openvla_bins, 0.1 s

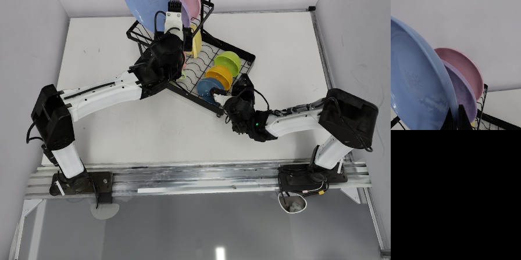R 166 -169 966, 14 -86 50, 21 51 83, 30. L -55 -322 832, 5 -91 41, 100 7 3, 6. Camera 1009, -2 -40 -92

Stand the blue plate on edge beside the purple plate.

128 128 128 128 128 128 81 129 129 130 128 129 128 0
